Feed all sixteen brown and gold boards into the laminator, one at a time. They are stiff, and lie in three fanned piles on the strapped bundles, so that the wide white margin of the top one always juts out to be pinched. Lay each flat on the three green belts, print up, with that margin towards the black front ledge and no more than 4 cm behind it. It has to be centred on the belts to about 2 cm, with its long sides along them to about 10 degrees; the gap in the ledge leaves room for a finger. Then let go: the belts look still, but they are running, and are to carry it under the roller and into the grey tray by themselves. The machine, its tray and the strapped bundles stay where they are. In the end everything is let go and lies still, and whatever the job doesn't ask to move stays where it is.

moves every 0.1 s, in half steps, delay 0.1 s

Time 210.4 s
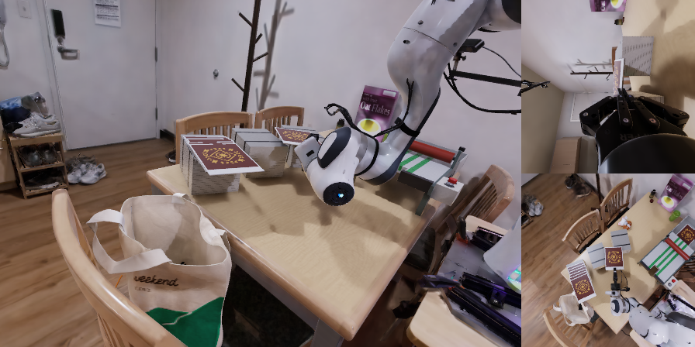C525 R553571474497503600500600497004e609463392

R613462486504530498497
R613462486502528498497
R613462486502528498497
R615462488504530498497
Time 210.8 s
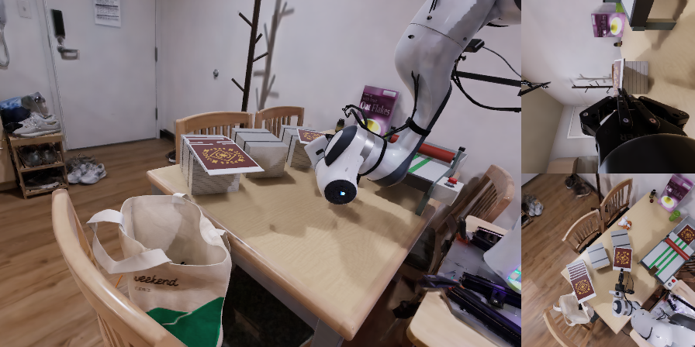C525 R567569473513503599500600497004e611460391

R615462490504530498497
R615466490504530498497
R615466490504530498497
R615468490504530498497
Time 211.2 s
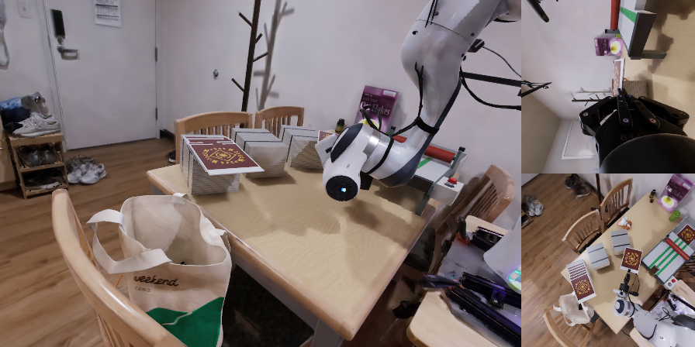C525 R582568472529503596501600497004e613458391

R615468490504530500497
R615468492504530500497
R615468492506530500497
R614470494506532500497
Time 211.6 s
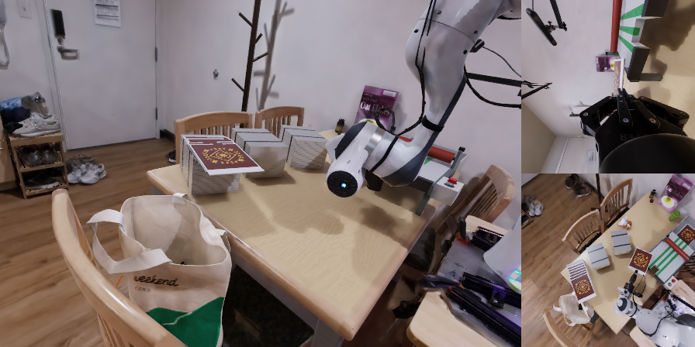C525 R595567471543503590501600496004e615457393

R614474494506532500497
R614478496506530500497
R616480498508530500497
R616486502508530500497
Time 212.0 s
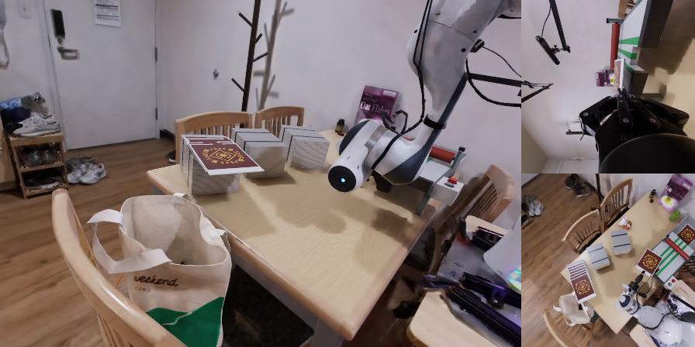C525 R612567470559503581501600496004e617456395

R614490504508528498497
R608502511508526498497
R595512513508520498497
R574516512506514498497
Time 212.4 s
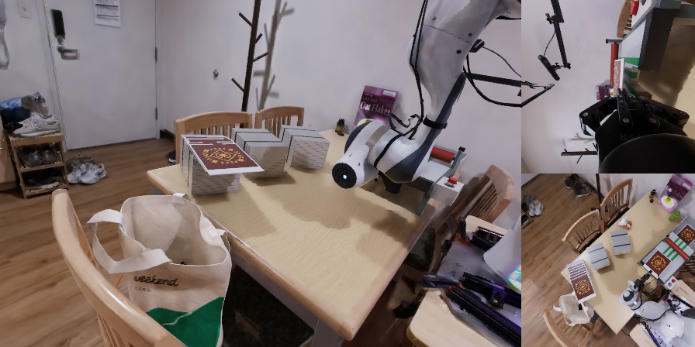C525 R626568472569502572500600497004e618457399

R555524513504508498497
R541528514
R531528516
R525524519
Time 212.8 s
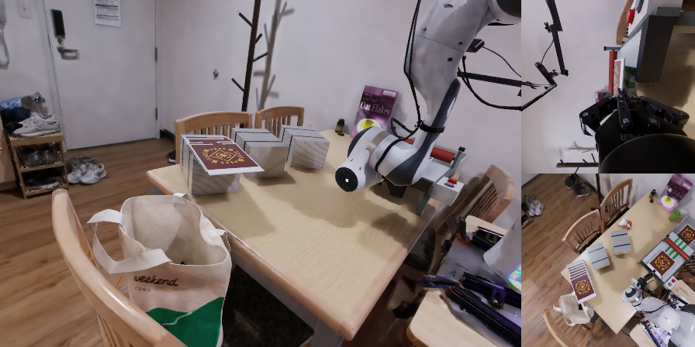C525 R632572473572501569501600497004e617459402

R517516519
R511514521
R509514520504496502497
R507514520504496502497
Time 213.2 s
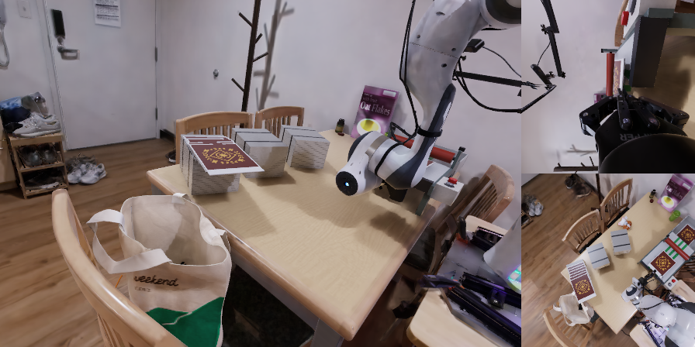C525 R635576474573501568501600497004e615462403

R509514520504496500497
R509514522506494500497
R507512520506494500497
R507508518504494500497
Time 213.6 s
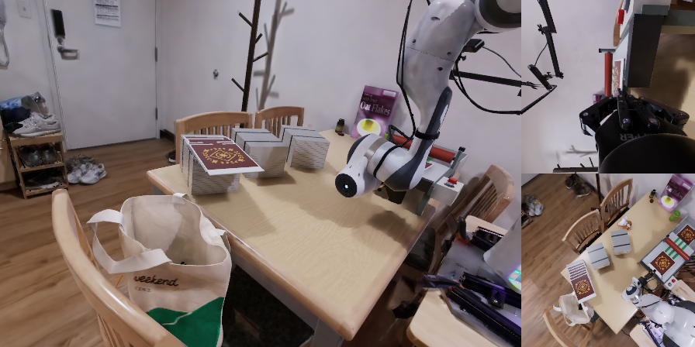C525 R635578475573501568501600498004e614463404

R505504516
R503500516
R501498514
R503498514
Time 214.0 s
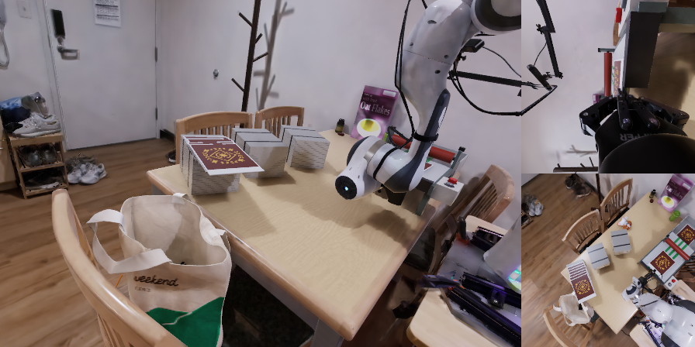C525 R635579475573501568501600498004e614464405

R503498512
R506498510
R506498504
R504498500
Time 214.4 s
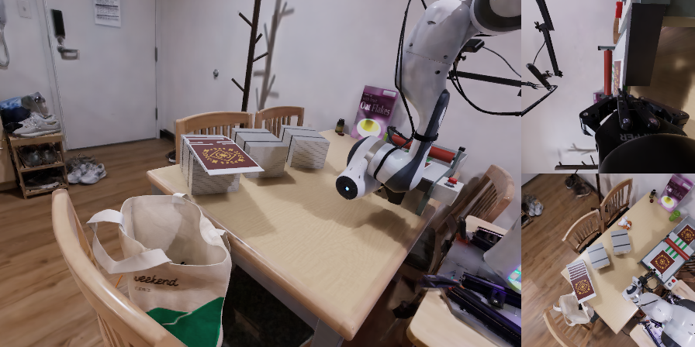C525 R636579477572500569501600499004e614464406

R502498496
R500498494
R500498494
R500498496
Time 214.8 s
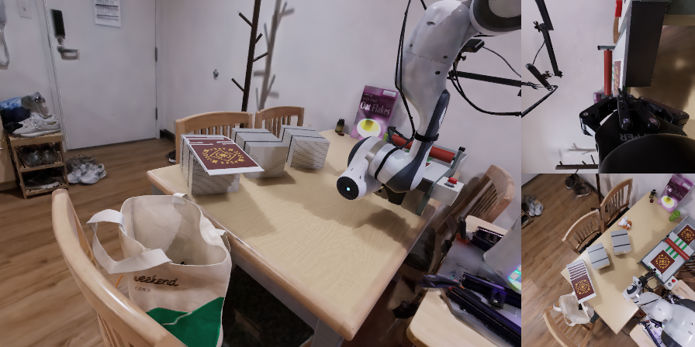C525 R636579477572500570501600499004e614465406

R500496498
R500496500
R500496500
R500496500
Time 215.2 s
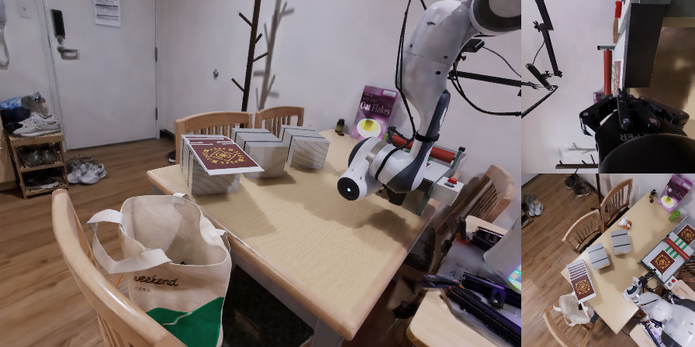C525 R636579477572500570501600499004e614465406

R500496500
R500496500
R500496500
R500496500
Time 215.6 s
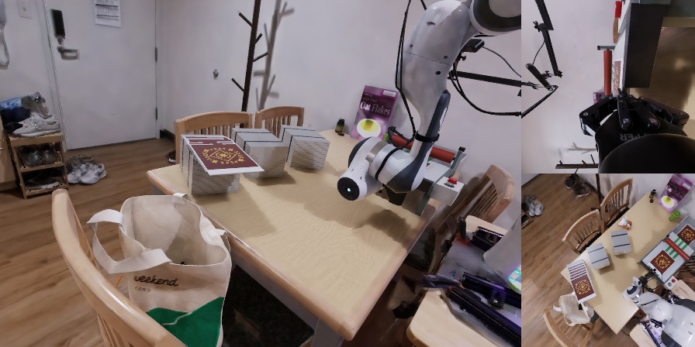C525 R636579477572500570501600499004e614464406

R500496500
hold
hold
hold
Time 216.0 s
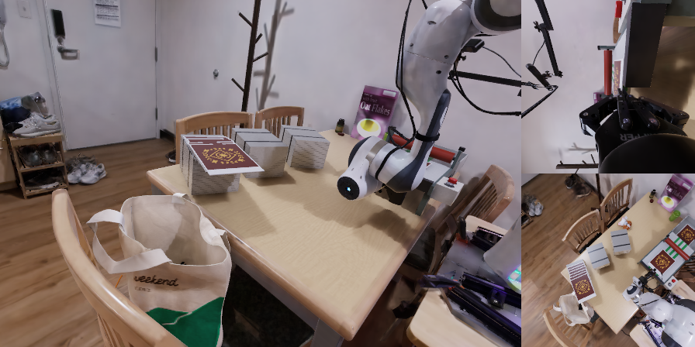C525 R636579477572500570500600499004e614464406

hold
hold
R500500500500500500527
R500500500500500500527
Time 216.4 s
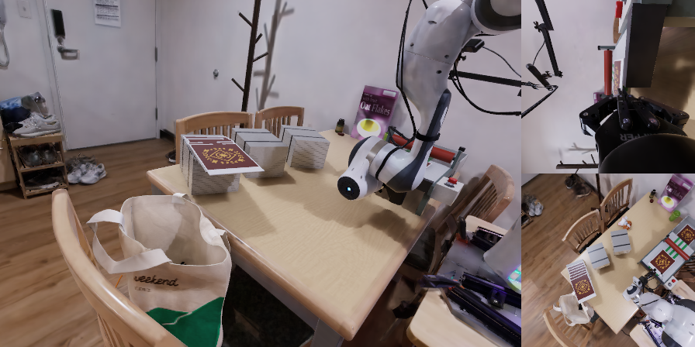C525 R636579477572500570500600499006e614464406

R500500500500500500525
R500500500500500500516
R500500500500500500508
hold
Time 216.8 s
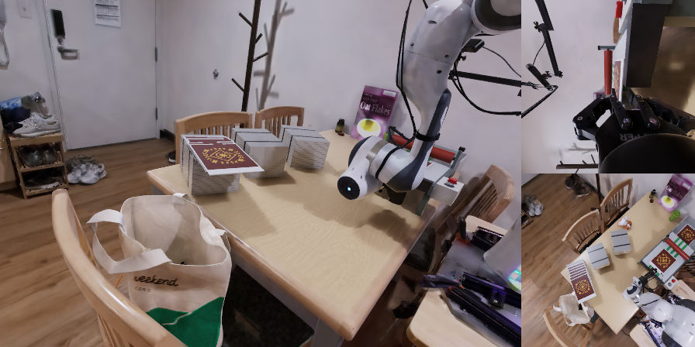C525 R636579477572500570500600499031e614464406

hold
hold
hold
hold
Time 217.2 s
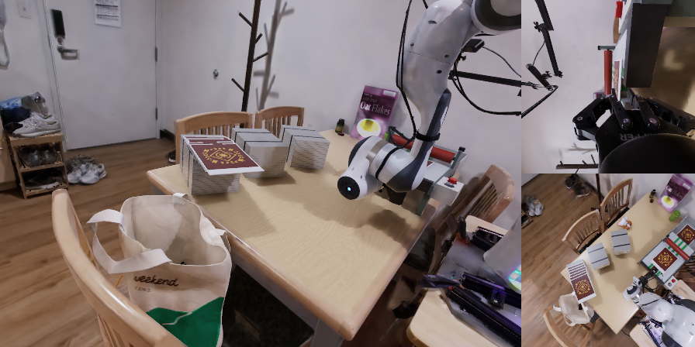C525 R636579477572500570500600499032e614464406

hold
hold
hold
hold
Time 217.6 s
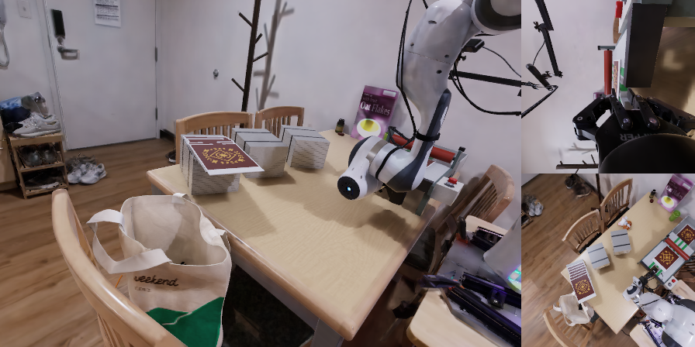C525 R636579477572500570500600499032e614464406

hold
hold
hold
hold
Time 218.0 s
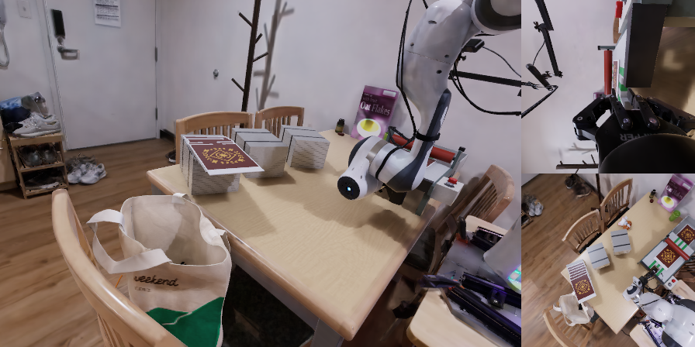C525 R636579477572500570500600499032e614464406

hold
hold
hold
hold
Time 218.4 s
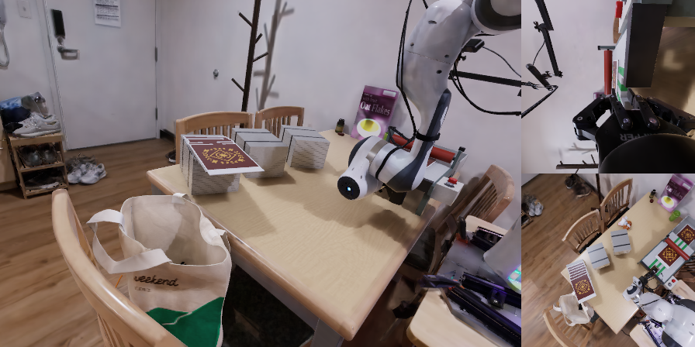C525 R636579477572500570500600499032e614464406

hold
hold
hold
hold
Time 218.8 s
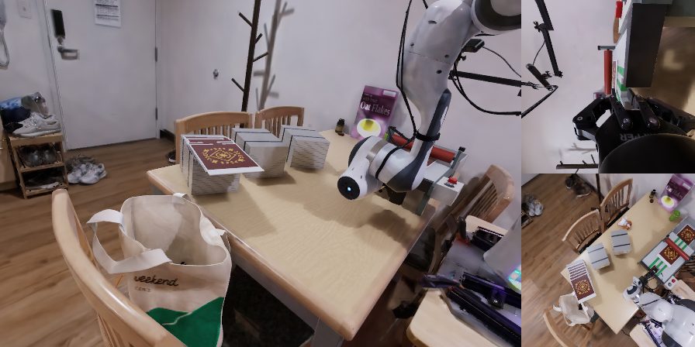C525 R636579477572500570500600499032e614464406

hold
hold
hold
hold
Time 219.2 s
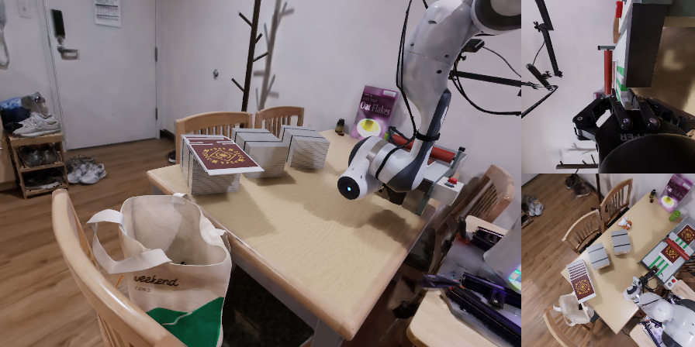C525 R636579477572500570500600499032e614464406

hold
hold
hold
hold
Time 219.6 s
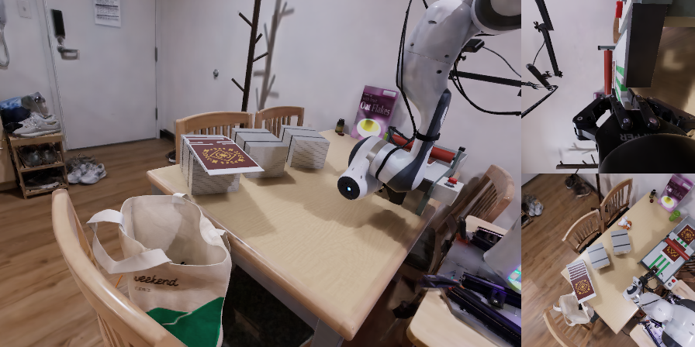C525 R636579477572500570500600499032e614464406

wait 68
R489494489
R479486479
R464468462
R456450450
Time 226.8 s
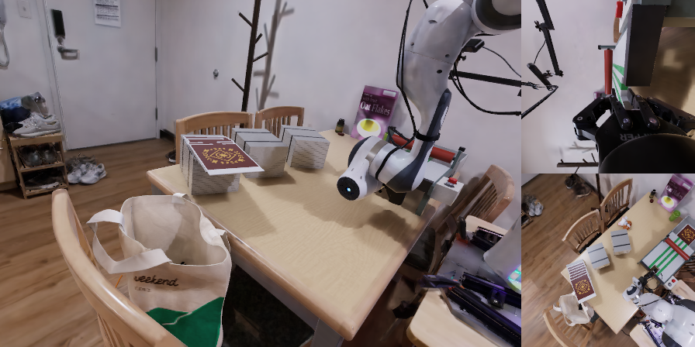C525 R634578476571500571501600500032e614463404

R445440445502500498500
R437436447504496496500
R430440451506490496500
R428448452506486494500
